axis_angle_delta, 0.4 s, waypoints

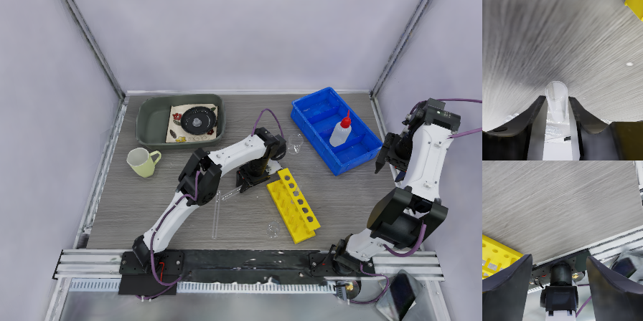R 229 -427 207, 14 -7 -99, -47 -89 0, 54. L 268 16 22, -11 21 -97, -86 -50 -1, 20. Camera -171 -10 951, 51 3 -86, 1 -100 -2

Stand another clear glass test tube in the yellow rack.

right position: 0.0 0.0 0.0; gripper: 5.4
left position: -0.9 1.1 2.5; rotation: 0.70 0.68 0.20 2.5; gripper: 0.0
